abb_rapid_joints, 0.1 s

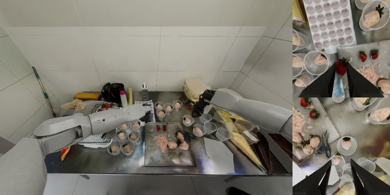R joints -73 -52 90 76 -28 -47 53, 675 -315 170, 9 15 -98, 86 -51 0, 51. L joints 66 33 -91 -85 124 33 -56, 656 63 113, 34 -4 -94, -14 -99 -1, 28. Torso joints -176. Base. Camera 151 61 780, 77 1 -64, 1 -100 0
T_ROB_R: MoveAbsJ [-73.1,-52.3,90.4,76.5,-27.7,-47.5,53.2], vmax, fine, tool0;
T_ROB_R: g_MoveTo 51.4;
T_ROB_L: MoveAbsJ [66.2,33.3,-91.0,-85.1,124.1,32.5,-55.9], vmax, fine, tool0;
T_ROB_L: g_MoveTo 27.8;
Set_torso [-176.2];
Set_base [0.0,0.0,0.0];

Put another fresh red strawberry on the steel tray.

T_ROB_R: g_MoveTo 52.1;
T_ROB_L: MoveAbsJ [65.4,30.6,-90.9,-84.2,124.1,30.9,-56.4], vmax, fine, tool0;
T_ROB_L: g_MoveTo 26.8;
Set_base [-0.1,0.1,0.0];
